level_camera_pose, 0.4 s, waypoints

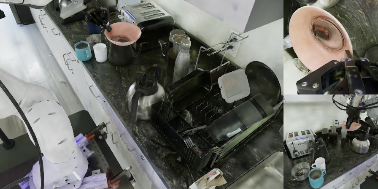R -142 473 863, 53 85 1, -79 49 37, 6. Camera 775, 0 71 70, 100 0 0
R464618466553585501421549537006

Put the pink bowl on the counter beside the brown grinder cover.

R466640467547588496419545537000
